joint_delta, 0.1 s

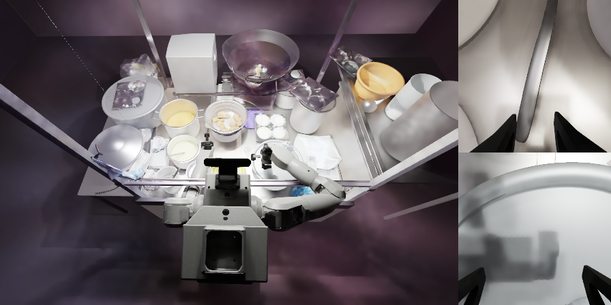R joints -33 -59 53 115 27 -47 85, 454 -242 235, 2 1 -100, 100 0 2, 89. L joints 18 7 -14 -65 22 40 -25, 720 218 42, 62 20 -76, 14 -98 -14, 34. Camera -197 -31 1553, 49 3 -87, 2 -100 -2

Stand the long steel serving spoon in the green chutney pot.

R503499500502500499498501 L507499503514500492499501
